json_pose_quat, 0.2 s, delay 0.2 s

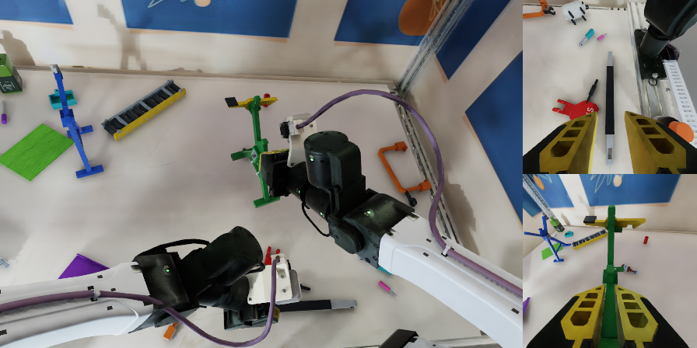R 354 -109 192, 79 38 -49, 33 -93 -17, 10. L 124 -105 89, -2 -72 -69, -100 -2 5, 33. Camera -1 -2 699, 53 -14 -84, -8 -99 12
{"right": {"position": [0.354, -0.109, 0.192], "rotation": [0.161, -0.856, -0.104, -0.481], "gripper": 0.010}, "left": {"position": [0.124, -0.105, 0.089], "rotation": [0.290, 0.663, -0.639, 0.262], "gripper": 0.033}}

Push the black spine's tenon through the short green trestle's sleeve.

{"right": {"position": [0.353, -0.110, 0.190], "rotation": [0.161, -0.857, -0.106, -0.478], "gripper": 0.000}, "left": {"position": [0.127, -0.120, 0.058], "rotation": [0.275, 0.654, -0.649, 0.274]}}
